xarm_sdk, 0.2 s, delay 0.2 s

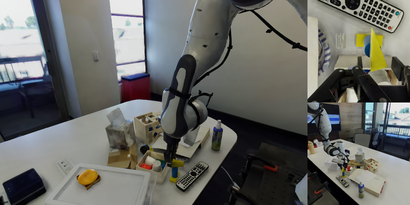R 486 15 100, 1 -1 -100, -27 96 -1, 50. Camera 149 530 629, 60 -71 -37, -77 -63 -3
arm.set_servo_cartesian([486.4, 15.2, 100.0, -179.3, 0.3, -164.1])
arm.set_gripper_position(490)

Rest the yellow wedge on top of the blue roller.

arm.set_servo_cartesian([484.8, 15.4, 102.4, -179.3, 0.1, -164.1])
arm.set_gripper_position(489)
